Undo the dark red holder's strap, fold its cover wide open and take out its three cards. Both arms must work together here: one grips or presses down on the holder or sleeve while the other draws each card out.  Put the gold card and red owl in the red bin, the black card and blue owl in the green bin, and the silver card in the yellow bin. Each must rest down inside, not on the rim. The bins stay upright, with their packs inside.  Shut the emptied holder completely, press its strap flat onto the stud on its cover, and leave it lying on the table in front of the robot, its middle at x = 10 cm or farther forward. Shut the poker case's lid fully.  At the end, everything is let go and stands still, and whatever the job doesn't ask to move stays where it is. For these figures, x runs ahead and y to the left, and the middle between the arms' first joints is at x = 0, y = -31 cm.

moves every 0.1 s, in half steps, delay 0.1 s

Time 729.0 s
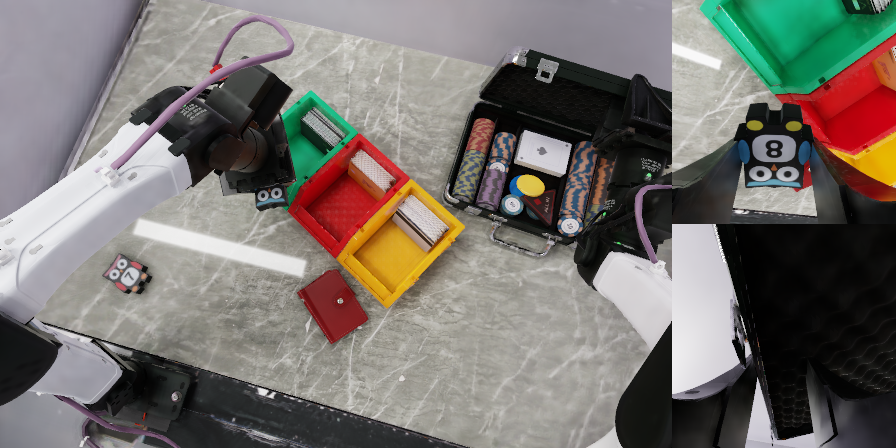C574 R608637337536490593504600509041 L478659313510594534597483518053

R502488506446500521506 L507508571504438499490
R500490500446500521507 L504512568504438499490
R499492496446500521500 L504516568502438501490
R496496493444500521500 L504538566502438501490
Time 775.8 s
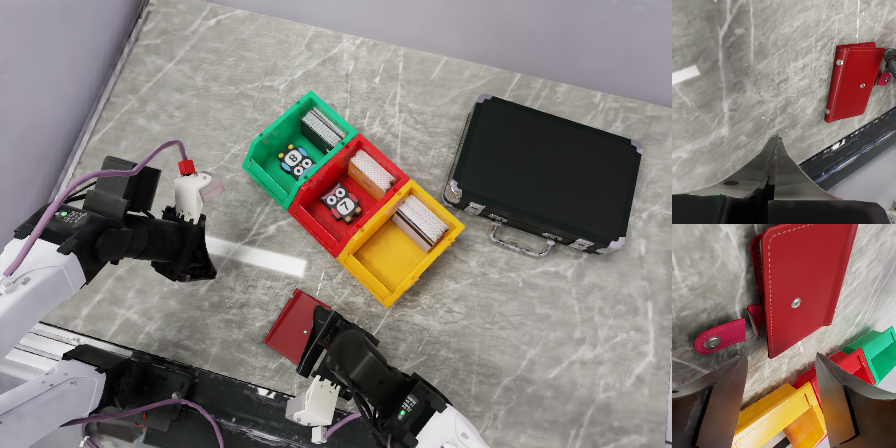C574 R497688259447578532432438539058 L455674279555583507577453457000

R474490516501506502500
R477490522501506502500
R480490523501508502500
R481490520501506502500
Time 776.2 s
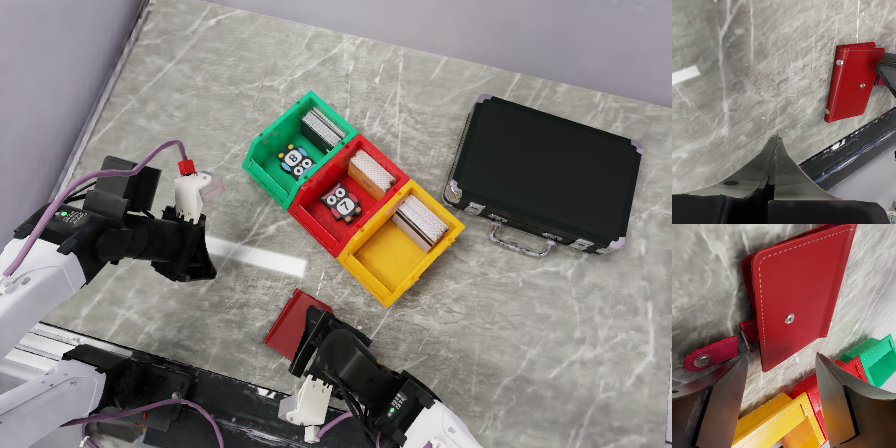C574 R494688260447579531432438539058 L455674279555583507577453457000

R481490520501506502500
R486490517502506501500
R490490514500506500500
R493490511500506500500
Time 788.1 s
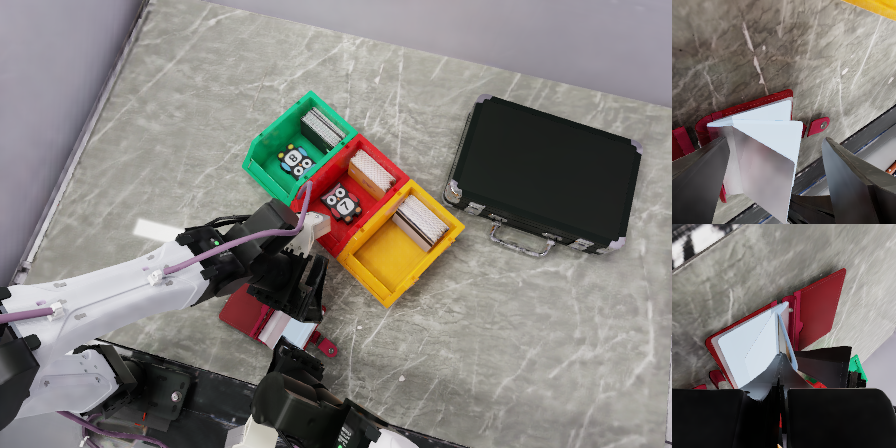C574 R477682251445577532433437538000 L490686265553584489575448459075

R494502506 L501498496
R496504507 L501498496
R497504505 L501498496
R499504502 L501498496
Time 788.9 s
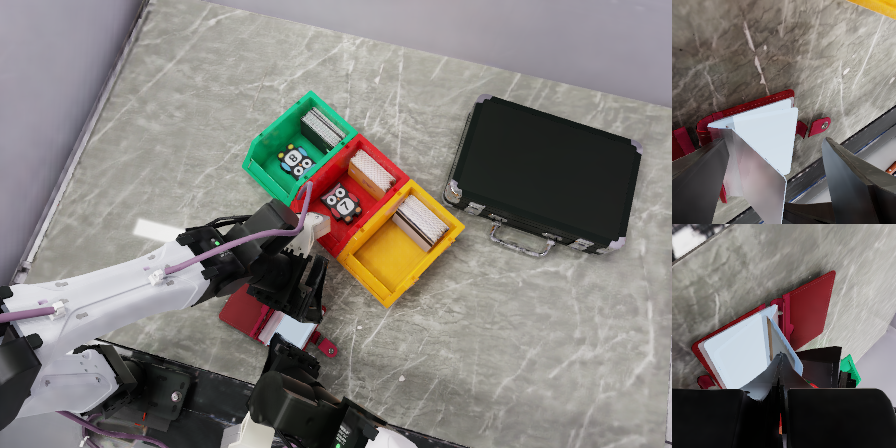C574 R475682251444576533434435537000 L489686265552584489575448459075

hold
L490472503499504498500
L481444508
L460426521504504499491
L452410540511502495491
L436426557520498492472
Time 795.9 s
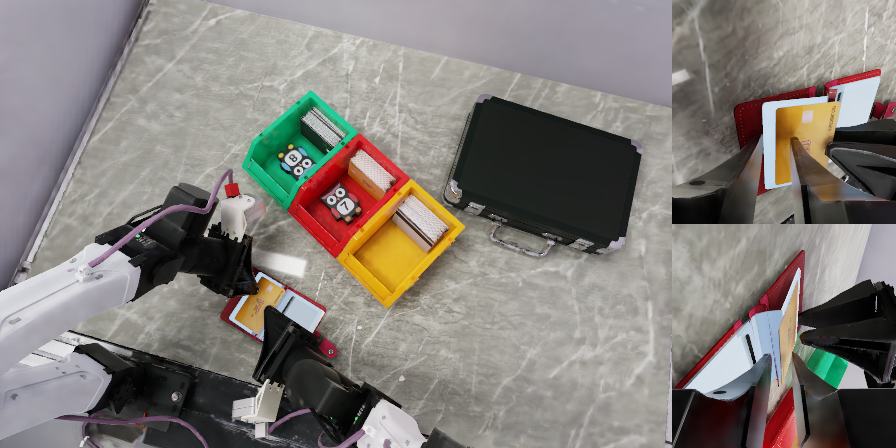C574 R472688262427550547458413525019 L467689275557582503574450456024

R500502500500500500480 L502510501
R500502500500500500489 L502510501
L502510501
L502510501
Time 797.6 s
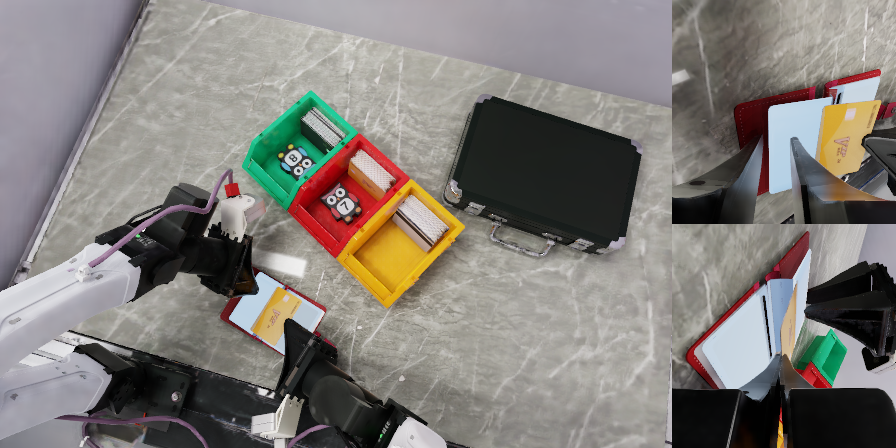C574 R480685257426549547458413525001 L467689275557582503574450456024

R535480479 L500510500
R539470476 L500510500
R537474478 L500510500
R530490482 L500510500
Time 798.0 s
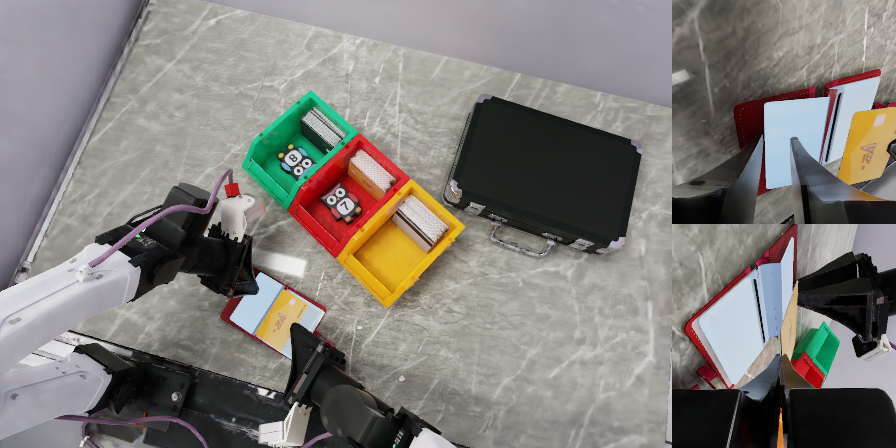C574 R483679255425546547460411523001 L467689275557582503574450456024

R524518484493500492500 L500510500
R526536484492500488500 L500510500
R524532484493500490500 L500510500
R525530486493500490500 L500510500
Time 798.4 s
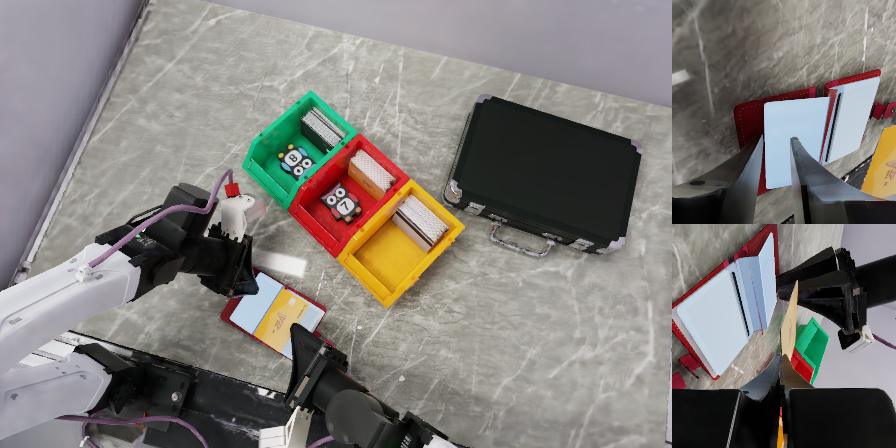C574 R484676255424545548461411523001 L467689275557582503574450456024

R519524488493500492500 L500510500
R511510495 L500510500
R503498497 L500510500
R500492500 L500510500
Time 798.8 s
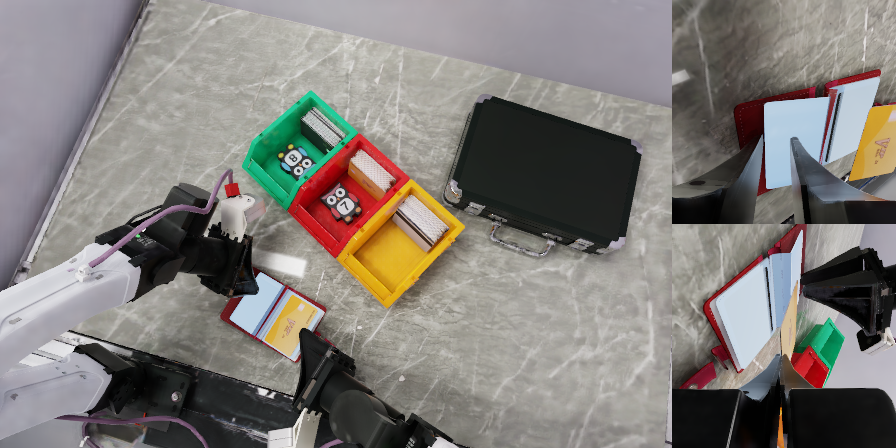C574 R487681253427550546457414526001 L467689275557582503574450456024

R498492501 L500510500
R498494501 L500510500
L500510500
L500510500
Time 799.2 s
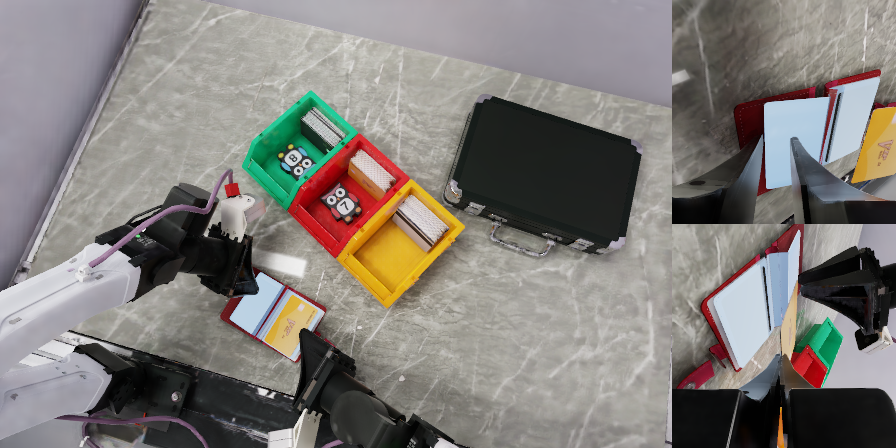C574 R487680253426550546457413525001 L467689275557582503574450456024

R498468501 L500494500
R498438501 L500480500
R499414502 L500468500
R501402529497504497500 L474446512507496496475
R506408555490506486500 L452424527515492489475
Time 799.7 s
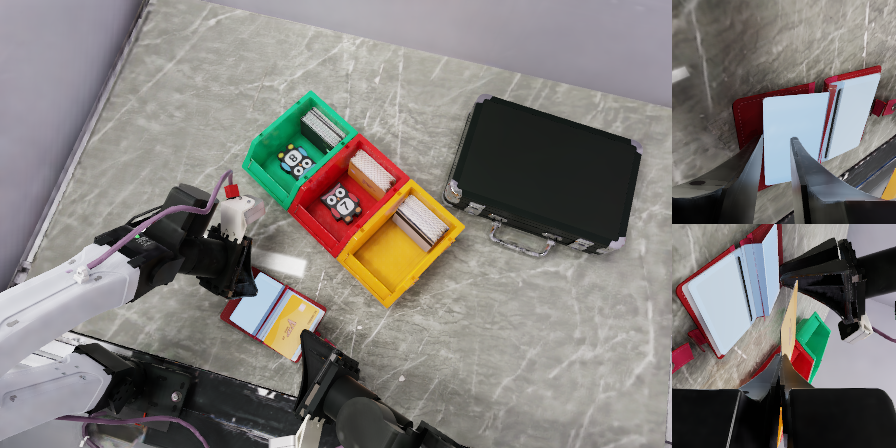C574 R487670253425547547460412524001 L467689274557582502575450456019

R517442576483508478500 L456434528517492488486
R525476580479508471500 L476454516512500492500
R526506570475504468500 L498478499503508497500
R523520568475502466500 L503488495499508498500
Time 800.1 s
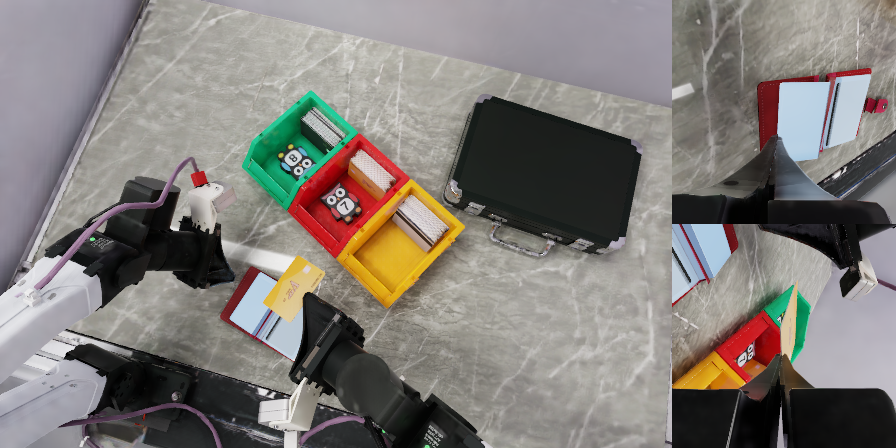C574 R490656266431551551459414531001 L460681278559580513576451458000

R522514571476502470500 L506486500499506496500
R520506571479502473500 L507486502501506496500
R519498574480502475500 L507486504501506496500
R517498576480502475500 L506490505
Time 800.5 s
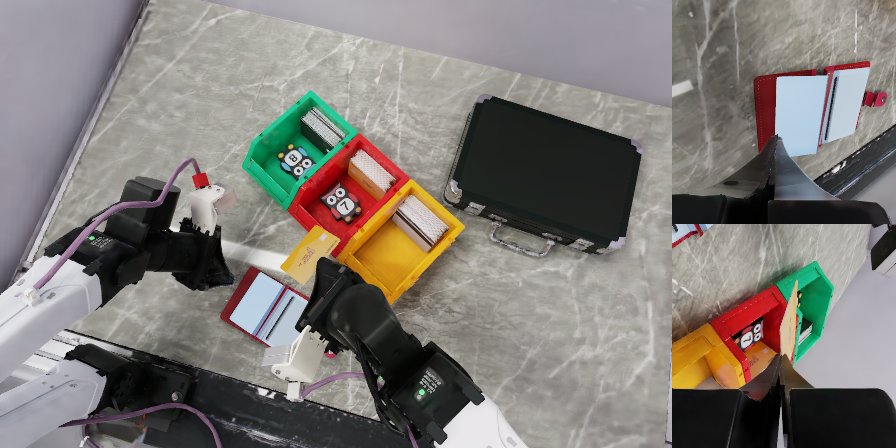C574 R495656279441565548451424542001 L460680278560580511575450457000

R519498576480502475500 L503496503
R521500575478502475500
R524502572477502474500
R524502570478502475500
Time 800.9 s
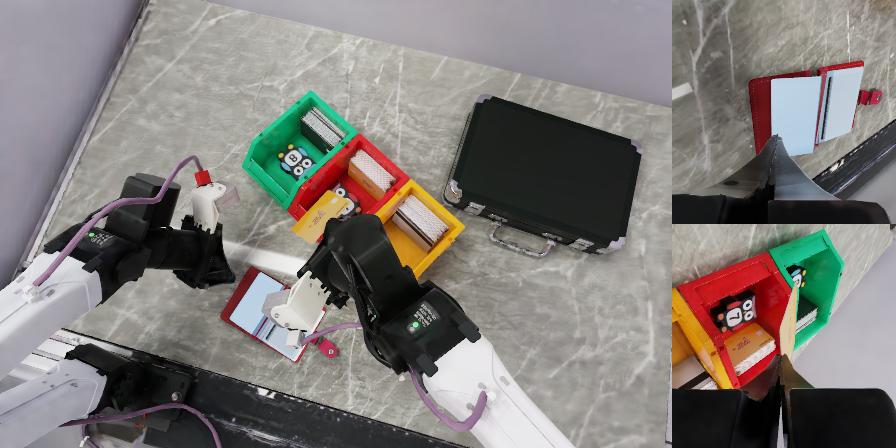C574 R498654293450573546446432549001 L461680278561579510573449455000

R524518570475504474500
R527534567475504474500
R522540552478504477500
R519566528483502480500
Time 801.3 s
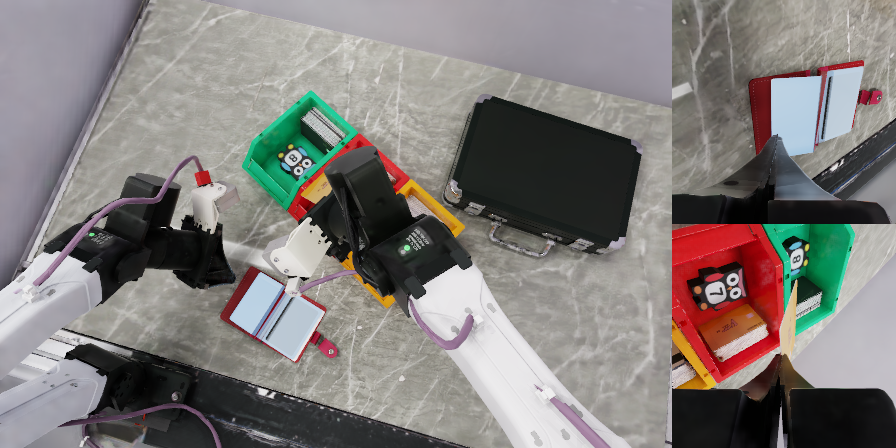C574 R501653306458581541443441557001 L461680278561579510573449455000

R516578510489500485500
R507562504494498487500
R506570505495498491500
R504572507498500492500
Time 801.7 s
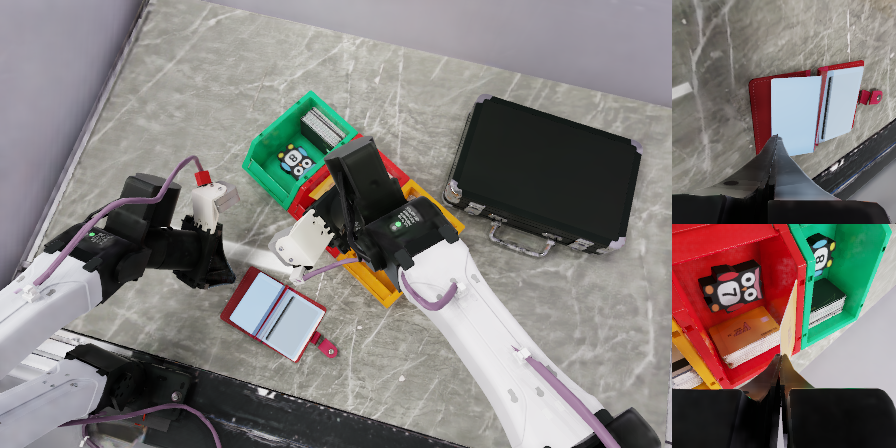C574 R503661308462585537441447560001 L461680278561579510573449455000

R504576507500500494500
R503560510500500494500
R502552512
R500542513
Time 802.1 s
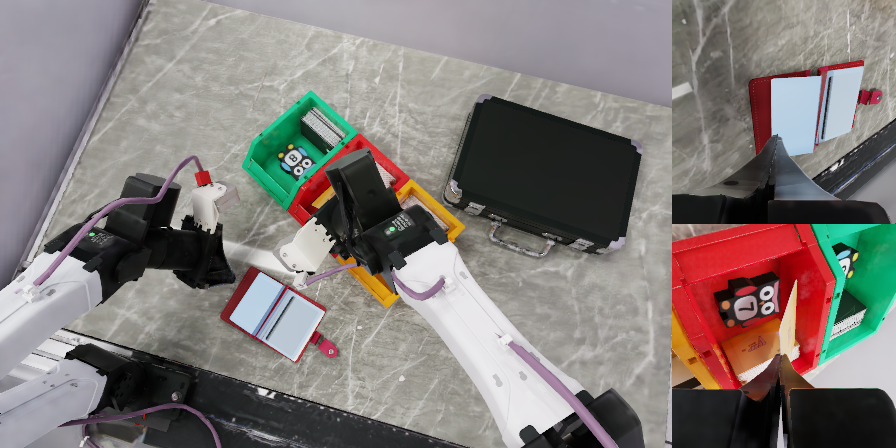C574 R503668307463586535440449561001 L461680278561579510573449455000

R503544510
R504548507500500494500
R504548507498500494500
R504546507498500494500
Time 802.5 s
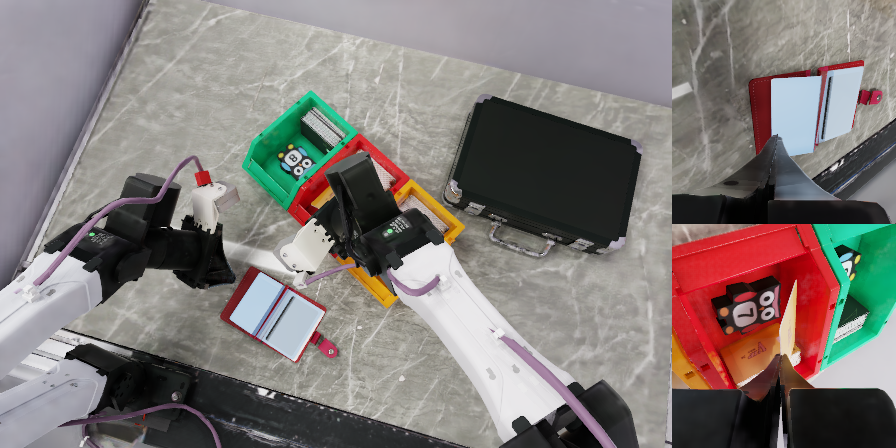C574 R503671308462585536440447561001 L461680278561579510573449455000

R504544505498500494500
R506542505498500494500
R505538503498500494500
R505532503498500494500
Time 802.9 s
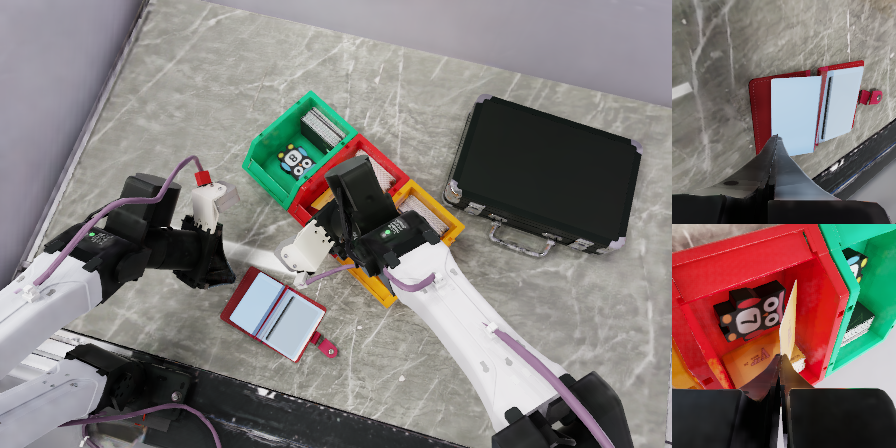C574 R503674308462585537440447561001 L461680278561579510573449455000

R505528503498500494500
R505528503498500494500
R505528503498498492500
R505528503498498492500
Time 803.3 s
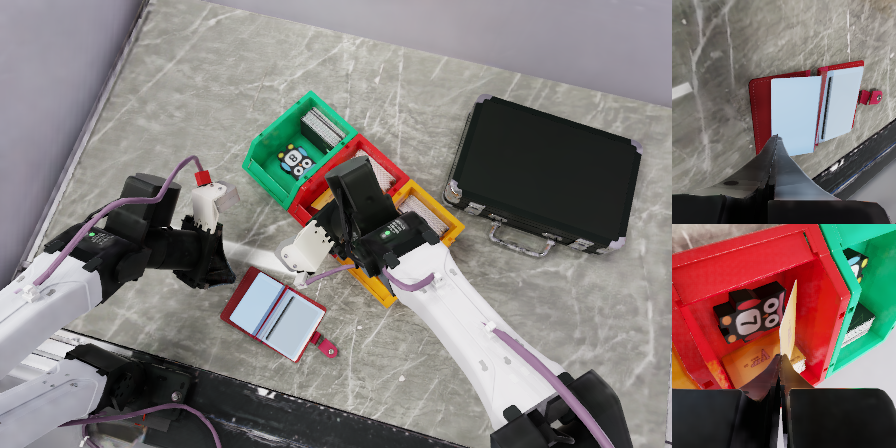C574 R503674308462585537440447560001 L461680278561579510573449455000

R504526501498500492500
R505514503
hold
R501496502
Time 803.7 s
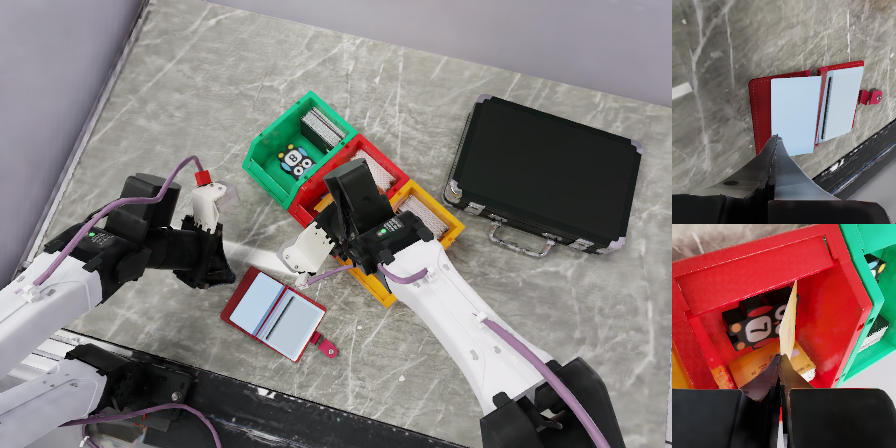C574 R504678308465586536439450561001 L461680278561579510573449455000

R498496501
R498496501
R498496501
R498496499
R498496499
R498496499
R498496499
R498496499
R498496501
R498496501
R498496501
R498496501
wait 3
R498496501501500502520
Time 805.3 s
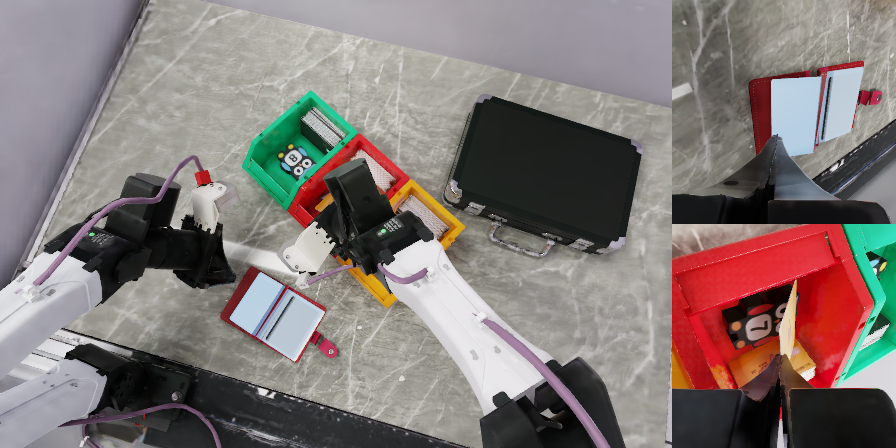C574 R504678309465587536439450561001 L461680278561579510573449455000

R498498501501500502520
R498498501501498502517
hold
hold
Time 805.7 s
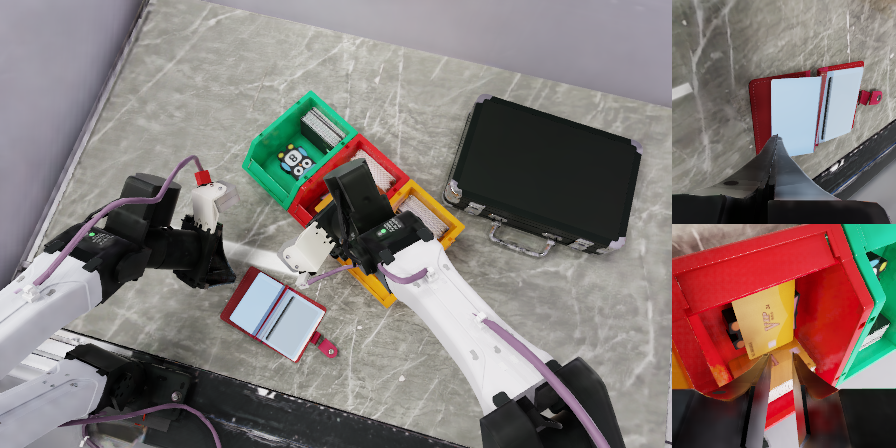C574 R504678309465587536439450561019 L461680278561579510573449455000

hold
hold
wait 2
R498468501
R500438500
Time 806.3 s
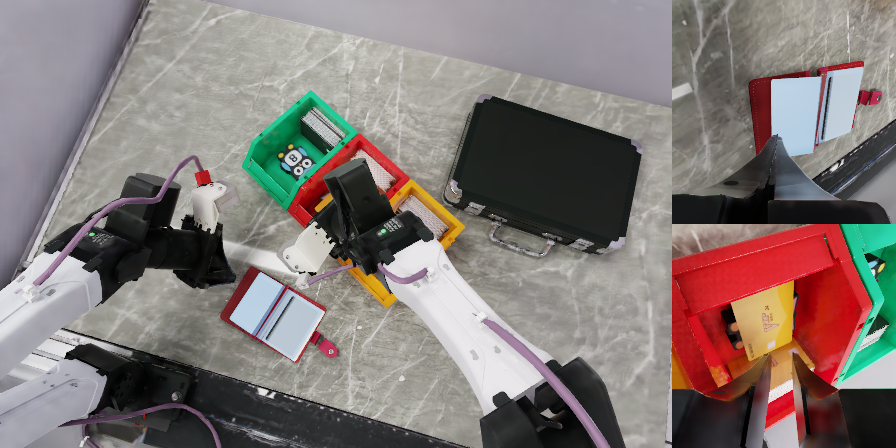C574 R504678309465586536438450561019 L461680278561579510573449455000

R500410500
R497390484
R495388462503498503500
R497416451
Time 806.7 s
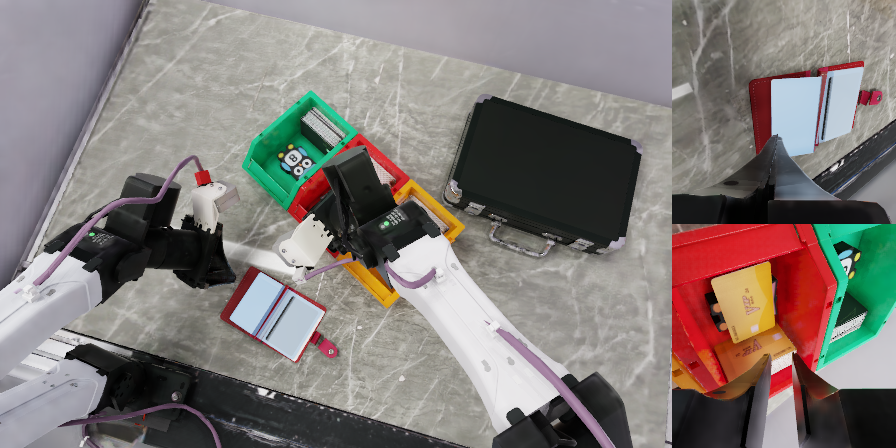C574 R503668309464586537439448560019 L461680278561579510573449455000

R494458433498496501495
R484500415496494499495
R483532398494492500500
R481538397496494501500
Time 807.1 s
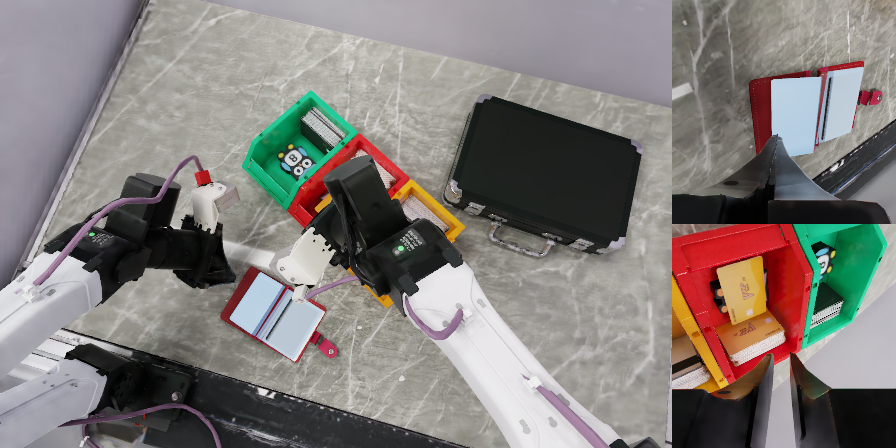C574 R502660300461584537437446556015 L461680278561579510573449455000

R480526408502496506500
R477516419507498508500
R478514421509498508494 L521494485495502504528
R478516423509498508494 L544490472489506505528
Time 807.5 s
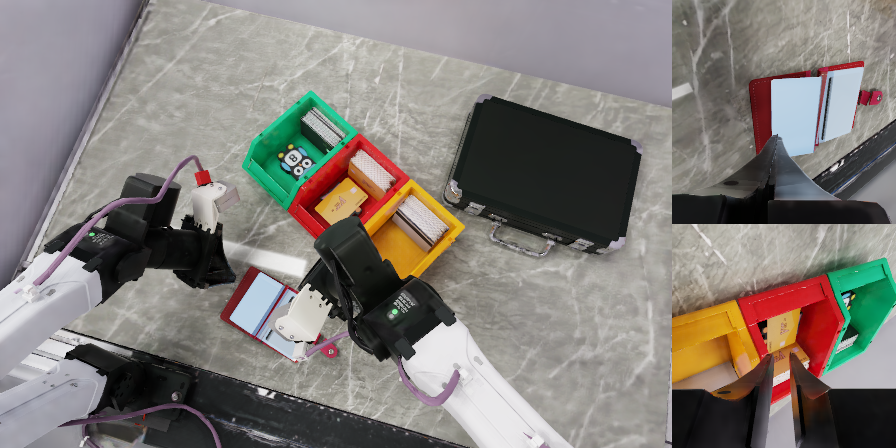C574 R499666284458585533434447553015 L461680278561579510574449455002

R482520422508500506495 L562486462483510507523
R483522424506500506500 L566488455478508509529
R485520423508502506500 L561490452474506512528
R485520425508502506500 L557490449473504513520
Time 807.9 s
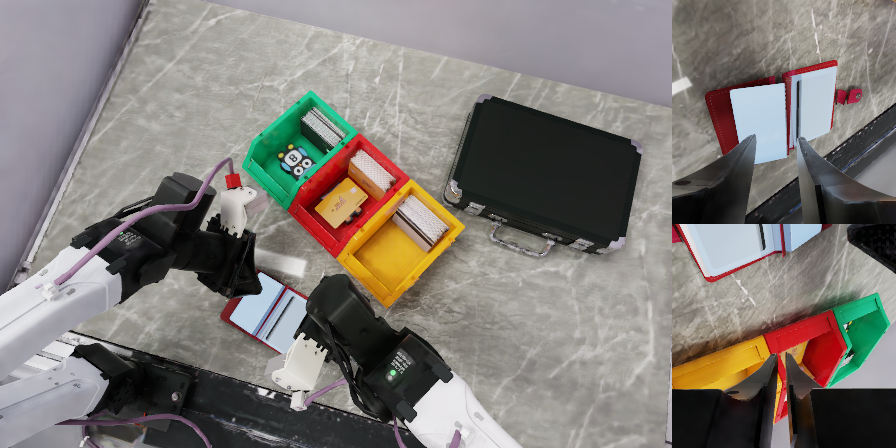C574 R496670270454583532432444548009 L471677274560580502571449451044

R487522424508502506500 L554494452475502514522
R486522427506504506500 L551500455477502513521
R488524426506504506500 L547506456477502513515
R489532430506506506491 L536520468483500512500
